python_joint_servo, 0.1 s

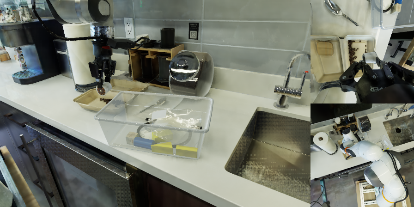R joints 23 26 5 -116 -2 130 -82, 472 267 116, -20 -8 -98, -91 -35 21, 44. Camera 78 -447 420, 61 65 -45, 71 -70 -6
arm.servo_j([0.409, 0.450, 0.096, -2.027, -0.029, 2.269, -1.428])
arm.gripper.move(0.044)

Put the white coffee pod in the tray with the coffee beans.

arm.servo_j([0.427, 0.482, 0.096, -1.981, -0.040, 2.259, -1.406])
arm.gripper.move(0.005)
